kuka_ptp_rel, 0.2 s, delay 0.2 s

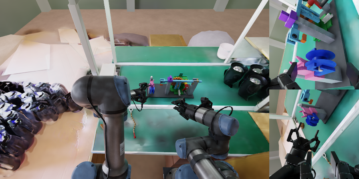R joints -81 -57 -155 -6 110 68, 360 -219 251, 69 46 -57, -40 -41 -82, 34. L joints -90 -125 -127 37 43 89, 574 -90 123, 56 -73 -39, -58 0 -82, 82. Camera -85 -1 914, 65 2 -76, 3 -100 -1

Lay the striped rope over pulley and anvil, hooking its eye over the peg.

L: PTP_REL {A1 1.08, A2 2.64, A3 -1.45, A4 -1.92, A5 -0.88, A6 0.97}
L: GRIP(81.8)
